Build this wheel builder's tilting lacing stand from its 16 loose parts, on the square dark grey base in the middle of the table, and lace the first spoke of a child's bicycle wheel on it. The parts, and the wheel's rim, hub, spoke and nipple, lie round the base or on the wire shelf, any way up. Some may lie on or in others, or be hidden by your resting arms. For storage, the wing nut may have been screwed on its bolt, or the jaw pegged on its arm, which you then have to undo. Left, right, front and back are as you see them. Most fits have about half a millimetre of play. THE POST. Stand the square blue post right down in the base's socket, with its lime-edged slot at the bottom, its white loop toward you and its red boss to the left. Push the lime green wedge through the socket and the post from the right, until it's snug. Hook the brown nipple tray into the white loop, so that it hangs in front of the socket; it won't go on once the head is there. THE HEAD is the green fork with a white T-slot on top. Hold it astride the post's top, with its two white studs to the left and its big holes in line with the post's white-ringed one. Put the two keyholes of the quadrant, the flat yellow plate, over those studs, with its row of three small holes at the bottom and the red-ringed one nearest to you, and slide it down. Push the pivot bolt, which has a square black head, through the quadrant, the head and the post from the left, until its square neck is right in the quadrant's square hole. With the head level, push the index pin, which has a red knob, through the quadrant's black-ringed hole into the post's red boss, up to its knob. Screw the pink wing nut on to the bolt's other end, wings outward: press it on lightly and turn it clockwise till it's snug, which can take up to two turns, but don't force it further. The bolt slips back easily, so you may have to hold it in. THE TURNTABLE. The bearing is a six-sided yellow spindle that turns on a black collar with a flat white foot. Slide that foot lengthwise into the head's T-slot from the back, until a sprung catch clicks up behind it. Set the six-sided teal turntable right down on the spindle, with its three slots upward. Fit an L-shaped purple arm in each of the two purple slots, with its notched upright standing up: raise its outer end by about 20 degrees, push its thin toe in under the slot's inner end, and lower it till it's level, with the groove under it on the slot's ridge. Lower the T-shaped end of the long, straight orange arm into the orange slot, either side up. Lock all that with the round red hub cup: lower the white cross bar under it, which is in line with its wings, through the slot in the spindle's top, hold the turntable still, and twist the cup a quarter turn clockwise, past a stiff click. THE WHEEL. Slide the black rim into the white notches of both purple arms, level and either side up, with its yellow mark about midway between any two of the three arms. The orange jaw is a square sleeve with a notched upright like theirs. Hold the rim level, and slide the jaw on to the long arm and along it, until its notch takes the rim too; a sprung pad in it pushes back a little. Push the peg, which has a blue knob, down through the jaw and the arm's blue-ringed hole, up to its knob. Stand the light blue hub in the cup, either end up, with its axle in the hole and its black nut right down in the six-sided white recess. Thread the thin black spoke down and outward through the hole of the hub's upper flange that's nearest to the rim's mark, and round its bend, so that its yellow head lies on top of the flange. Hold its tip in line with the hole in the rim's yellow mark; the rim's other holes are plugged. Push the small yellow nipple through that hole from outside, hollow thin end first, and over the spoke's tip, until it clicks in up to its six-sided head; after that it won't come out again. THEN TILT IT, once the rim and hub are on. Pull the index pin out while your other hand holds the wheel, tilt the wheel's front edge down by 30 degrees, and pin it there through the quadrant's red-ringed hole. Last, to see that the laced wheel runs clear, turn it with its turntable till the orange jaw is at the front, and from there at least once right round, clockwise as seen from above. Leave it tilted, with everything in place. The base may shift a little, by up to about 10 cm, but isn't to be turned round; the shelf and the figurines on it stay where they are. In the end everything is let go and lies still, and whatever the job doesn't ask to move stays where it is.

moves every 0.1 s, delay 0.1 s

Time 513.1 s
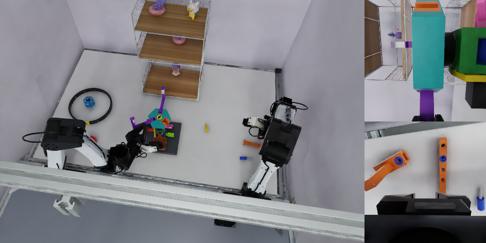C557 R589787418480597516472510405033 L462758414537498593501600502012

R488513474490491505500
R489512476491492505500
R491507481493494504500
R494503486495495502500
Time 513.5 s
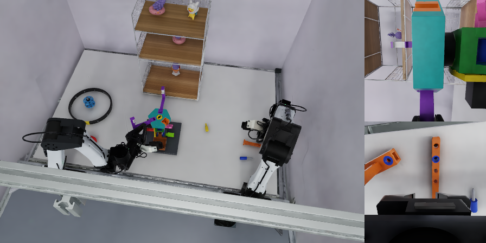C557 R587790414477597510476505403033 L462758414537498593501600502012

R497500492497497501500
R499499496
hold
hold
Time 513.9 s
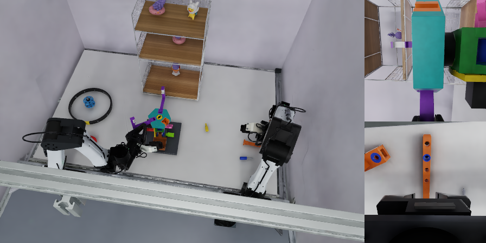C557 R586791411475597506480501402033 L462758414537498593501600502012

R501499502
R502499502
R501499502
R501499502
R501499502
R502499502
R502499502
R502499502
R501499502
R501499502
R502499502
R502499502
R502499502
